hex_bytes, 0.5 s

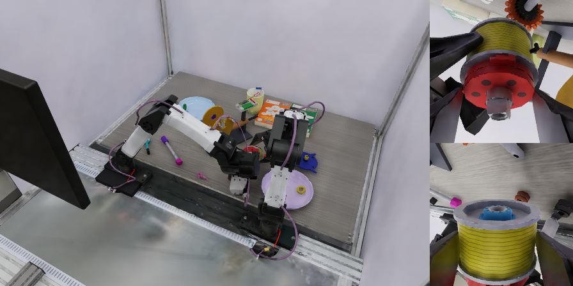R 162 893 884, -45 85 28, 40 47 -79, 66. L 130 874 852, 45 65 61, -89 33 31, 60. Camera 1006, 0 69 73, 100 0 0

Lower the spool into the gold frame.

802802801800800800B5A7FF80B80F7FD8047FE230
